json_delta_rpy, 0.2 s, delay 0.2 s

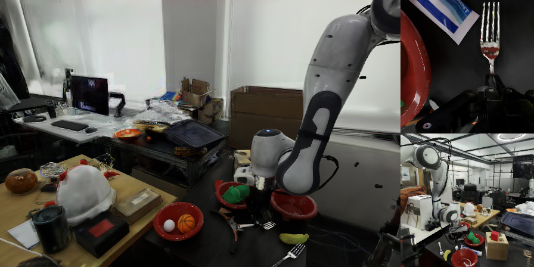R 521 93 39, 0 0 -100, -95 31 0, 5. Camera 247 611 586, 69 -63 -35, -67 -74 0

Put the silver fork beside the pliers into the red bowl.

{"arm": {"position": {"x": -0.1, "y": -0.5, "z": 6.0}, "grip": 0.00}}
